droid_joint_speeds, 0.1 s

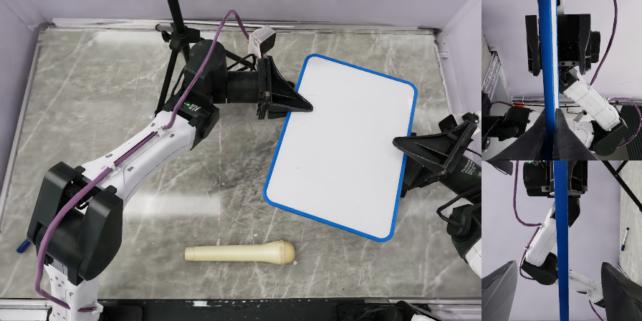R joints -23 78 32 45 -73 92, 314 -256 245, 64 77 -1, -4 2 -100, 67. L joints -31 129 96 30 58 -90, 398 -114 242, 1 -100 -2, 3 -2 100, 4. Camera 141 8 738, 29 -1 -96, 0 -100 1

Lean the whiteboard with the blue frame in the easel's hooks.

[-0.41, -0.51, -0.09, -0.88, -0.18, -0.62, 0.10, 0.00, 0.01, 0.00, 0.01, 0.00, 0.00, 1.00]
